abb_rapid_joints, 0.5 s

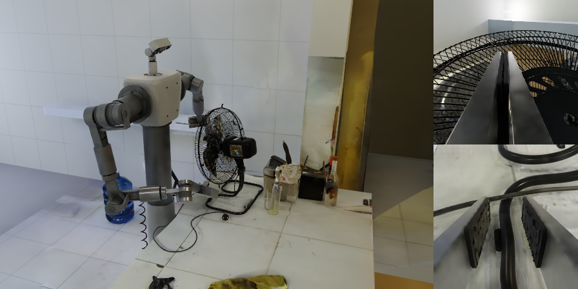R joints 100 -90 -113 -85 54 68 -68, 280 51 37, 10 82 -57, 99 -13 -1, 27. L joints -73 -51 145 -106 15 -65 62, 222 184 323, 8 -81 58, -2 -58 -81, 0. Camera 941 -1678 998, -32 88 -34, 94 34 0
T_ROB_R: MoveAbsJ [100.0,-89.5,-112.8,-85.3,54.5,68.5,-67.8], vmax, fine, tool0;
T_ROB_R: g_MoveTo 26.7;
T_ROB_L: MoveAbsJ [-72.6,-51.2,144.6,-106.4,15.0,-64.5,61.6], vmax, fine, tool0;
T_ROB_L: g_MoveTo 0.0;

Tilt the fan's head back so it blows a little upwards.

T_ROB_R: MoveAbsJ [100.0,-89.5,-112.9,-84.7,54.7,67.9,-68.5], vmax, fine, tool0;
T_ROB_R: g_MoveTo 26.3;
T_ROB_L: MoveAbsJ [-72.6,-51.3,144.5,-106.4,15.1,-64.5,61.6], vmax, fine, tool0;
